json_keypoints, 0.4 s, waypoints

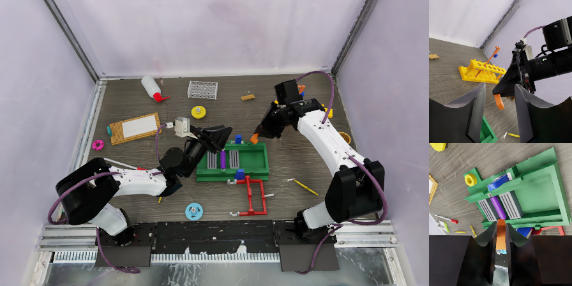R 314 -162 177, 41 31 -85, -42 -77 -48, 11. L 280 -39 256, 79 -56 24, -57 -53 63, 39. Camera -171 -29 950, 50 2 -87, -1 -100 -3
{"right": {"points": [264.1, -200.0, 279.8, 320.4, -150.6, 184.7, 307.3, -174.4, 169.7]}, "left": {"points": [185.3, 29.0, 227.9, 263.5, -54.3, 274.8, 296.8, -23.0, 238.0]}}

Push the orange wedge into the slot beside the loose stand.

{"right": {"points": [265.0, -173.5, 328.9, 339.2, -122.4, 249.0, 328.9, -132.8, 235.4]}, "left": {"points": [185.1, 29.2, 229.1, 264.4, -53.7, 274.8, 296.8, -22.5, 238.6]}}
